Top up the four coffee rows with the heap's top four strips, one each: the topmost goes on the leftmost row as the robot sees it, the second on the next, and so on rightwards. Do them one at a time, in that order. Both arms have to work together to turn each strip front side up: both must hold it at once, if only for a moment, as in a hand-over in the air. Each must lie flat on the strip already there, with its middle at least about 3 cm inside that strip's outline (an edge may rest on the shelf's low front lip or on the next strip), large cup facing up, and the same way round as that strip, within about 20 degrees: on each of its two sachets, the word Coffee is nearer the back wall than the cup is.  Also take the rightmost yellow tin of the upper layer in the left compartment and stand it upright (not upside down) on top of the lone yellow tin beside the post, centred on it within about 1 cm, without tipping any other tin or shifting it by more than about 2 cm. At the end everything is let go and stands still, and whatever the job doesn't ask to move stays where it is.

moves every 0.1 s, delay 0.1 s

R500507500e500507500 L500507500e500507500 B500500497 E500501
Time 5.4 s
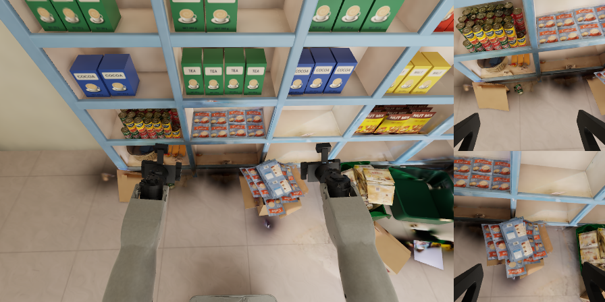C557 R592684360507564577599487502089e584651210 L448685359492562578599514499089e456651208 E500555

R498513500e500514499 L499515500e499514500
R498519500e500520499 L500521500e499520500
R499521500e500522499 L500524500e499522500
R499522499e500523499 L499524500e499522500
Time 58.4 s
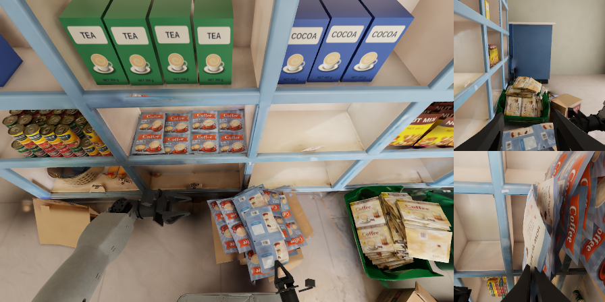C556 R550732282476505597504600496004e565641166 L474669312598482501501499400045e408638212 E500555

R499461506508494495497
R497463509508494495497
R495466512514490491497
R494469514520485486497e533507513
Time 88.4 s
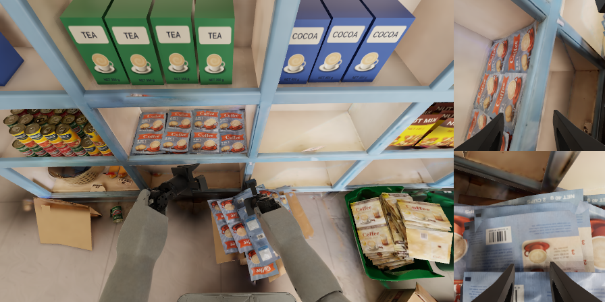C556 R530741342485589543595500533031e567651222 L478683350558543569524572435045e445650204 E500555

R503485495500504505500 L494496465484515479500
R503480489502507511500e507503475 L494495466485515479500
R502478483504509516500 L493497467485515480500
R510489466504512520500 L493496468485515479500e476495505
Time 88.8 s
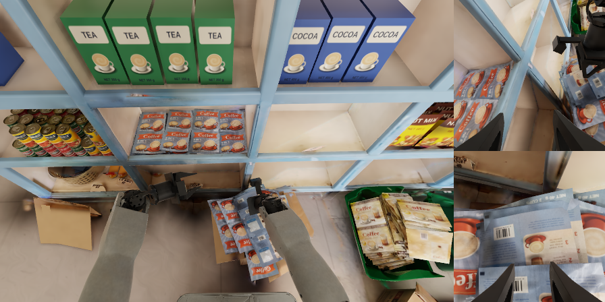C556 R531733341478586546596511525031e568651215 L477677337584531545527548416045e437649204 E500555

R515501452504514523500 L493496468484515479500e478495506
R513506443504514525500 L492494469485515479500
R512505440505515527500e497491434 L492494469485515479500
R511502441505516528504e494489437 L495495471486514481500
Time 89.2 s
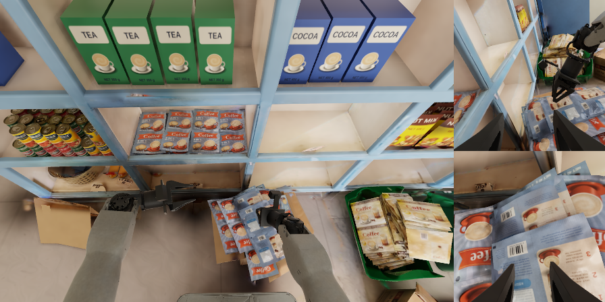C556 R538730327463574557592538510031e569650196 L475673323598508520518523404045e429647206 E500555

R511500443505516528500e491487442 L496497474487512483500e481495505
R512501443505516528505e489485447 L496497479489510485500e476493505
R513503444505516526500 L492499480490510489500
R511504447504515525500 L490500491494505495500
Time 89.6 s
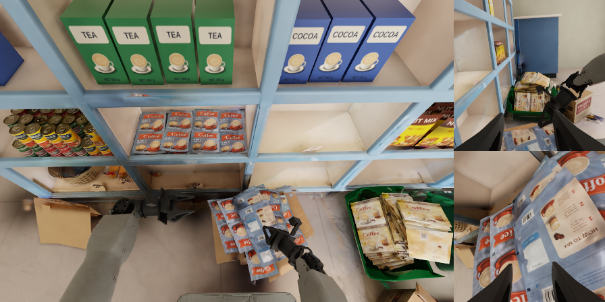C556 R544728309452550572571571498036e567646176 L475670313599485503504504400045e424645208 E500555

R509503449504514525500 L497502497498502498500e481493503
R509505452504514524500e493488473 L500503498e477491504
R509507456504515524500e496491479 L495504497
R510516459503513522505 L491502501
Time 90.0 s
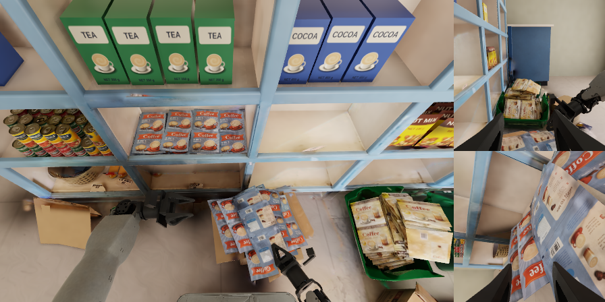C556 R548726292454525585539592493037e563641165 L475670311598481500500501400045e418643209 E500555

R510523462503511519505 L497502500e485494503
R508529471502510516500 L503504497e481492504
R502531481502508514500e502510518 L499504497
R500527491502507511500e505512522 L492500503
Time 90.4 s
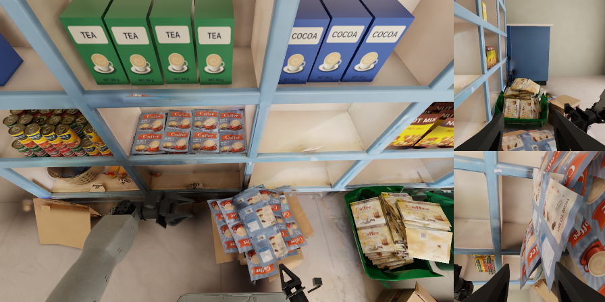C556 R553735277464511593512599493041e562640165 L475670311598481500500500400045e414641210 E500555

R500523494502505509500
R507513497501503504500 L504502498e486494503
R504506500 L502502499e487494503
L498502500
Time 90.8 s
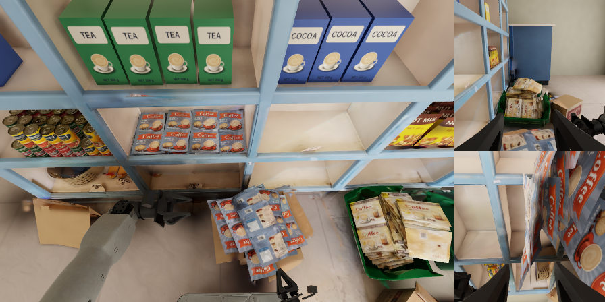C556 R553742275468505595501600495041e562644172 L474670311598481500500500400045e412640211 E500555

L496499503
R500502499 L502501499
R500502499 L503503497
L501502499
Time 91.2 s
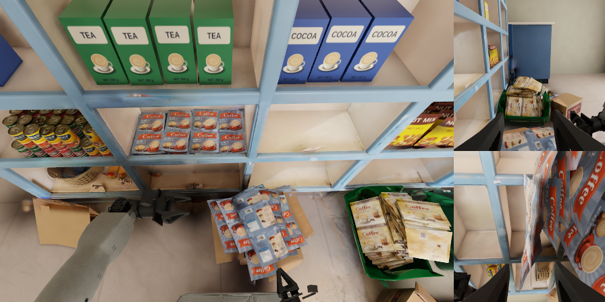C556 R553741276468505595501600495041e562644172 L473670312598482500500501400045e410639212 E500555

hold
hold
hold
hold
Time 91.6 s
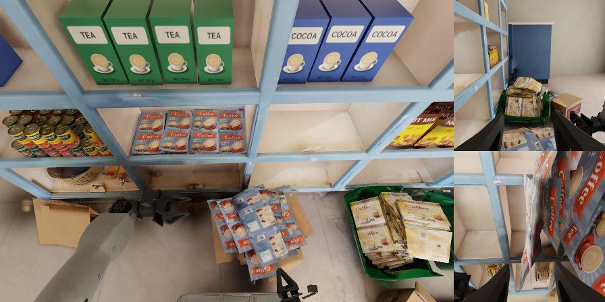C556 R553741276468505595501600495041e562644172 L473670312598482500500501400045e410639212 E500555

hold
R497501506
R496501513500499500500
R494500520
R493499528500498500500
R491498530500497500500e508507515
R491498529e510507515
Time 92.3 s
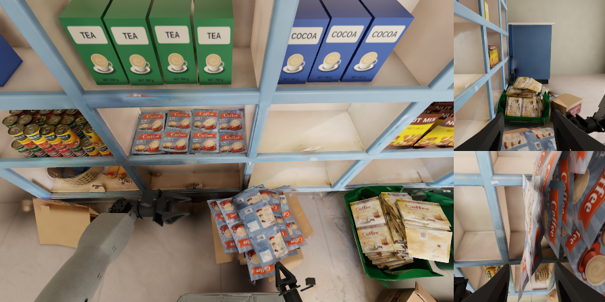C556 R551741282466506594501600494041e562645175 L473670312598482500501501400045e410639212 E500555

R498499517501499499460
R505501507501500499460
R503502501500500499474
R501503498499500499493
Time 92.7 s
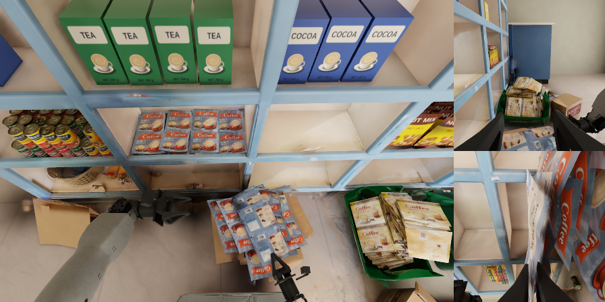C556 R548740289464504593501600496005e564647179 L473670312598482500500501400045e410639212 E500555

R501502499
R501504498
R501504498
R500493499502499499497
R500483499503498498497
R501472499505496497497
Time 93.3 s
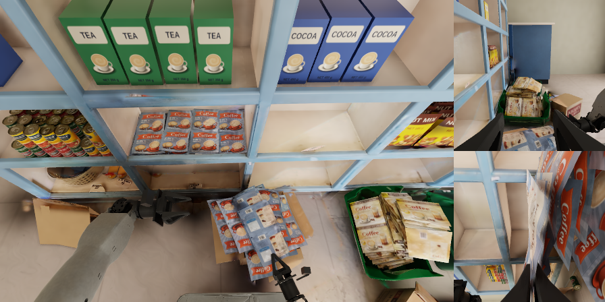C556 R549739289464505593502600496004e565646178 L473670312598482500500501400045e410639212 E500555

R501465500507496496497
R498462504508496496497
R496462507507496497497
R493465508513491493497
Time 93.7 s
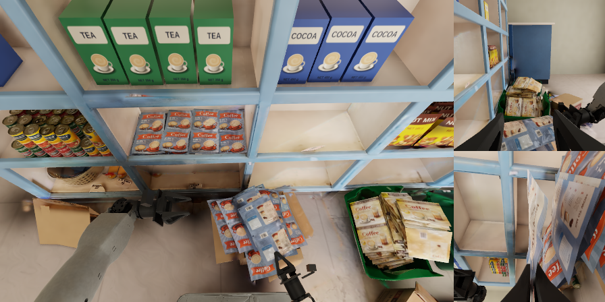C556 R549727289460501592509600503004e569643171 L473670312598482500500501400045e410639212 E500555

R493466510520486489497
R495468513523484486497
R499466520523485486497
R496462523524484486497
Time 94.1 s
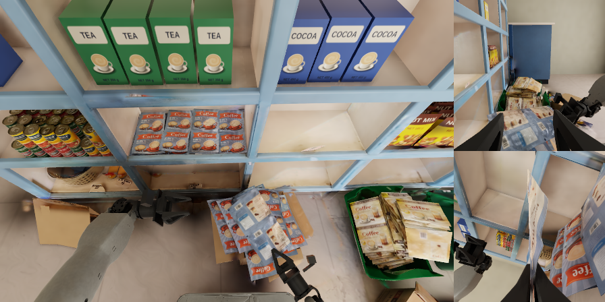C556 R545716290442488581521593529003e577643172 L473670312598482500500501400045e410639212 E500555

R492461522524484486497
R490462521523484487497
R492462520523484487497
R492462520523483487497
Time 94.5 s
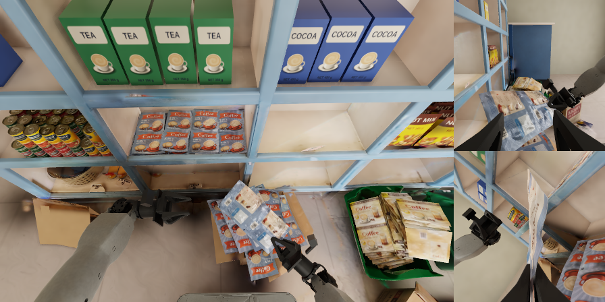C556 R542702297423480561528574561003e588645180 L473670312598482500500501400045e410639212 E500555

R493462520524483487497
R493462521524484486497
R492462520523484486497
R492462519523484487497
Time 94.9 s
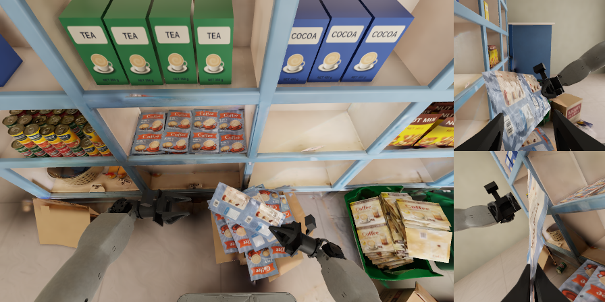C556 R538690303408482535523546586003e598645191 L473670312598482500500501400045e410639212 E500555

R492463519523484487497
R493466518521485488497
R493468517519486489497
R495473514516489491497
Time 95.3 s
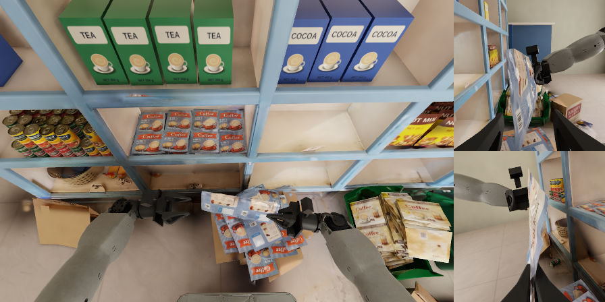C556 R534678309401493511509516598003e607644203 L473670312598482500500501400045e410639212 E500555

R495477512513490493497
R497486507507494496497
R499493503503498499497
R500497501
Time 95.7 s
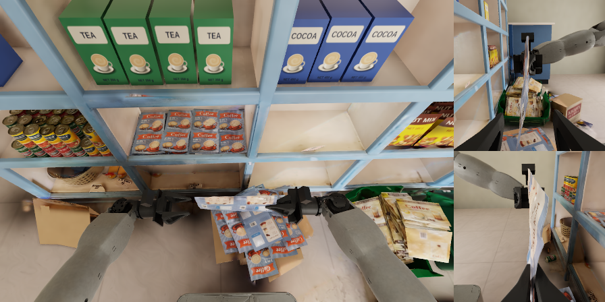C556 R533670313400501500500501600003e610643211 L473670312598482500500501400045e410639212 E500555

hold
hold
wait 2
L507501501
L513501501
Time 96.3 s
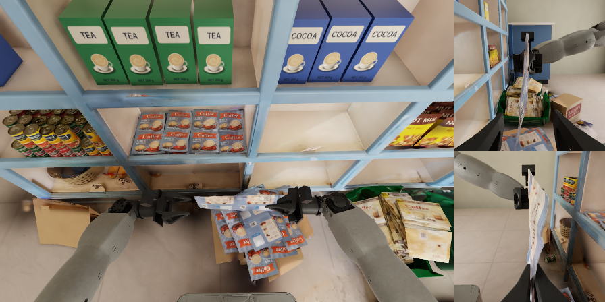C556 R533670313400501500500500600003e610643211 L473670312598482501501501400045e410639212 E500555

L520501500
L525500499e500501503
L529500499500500500500e501501503
L526499500
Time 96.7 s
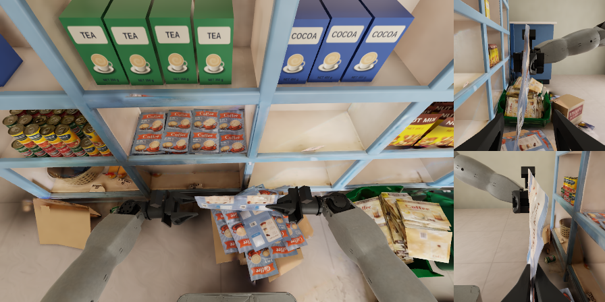C556 R533670313400501500500500600003e610643210 L482671311598482501501499400045e411639212 E500555

L512498503500500501460
L506499502500500500460
L503500501500500500470
L502501499500501500490
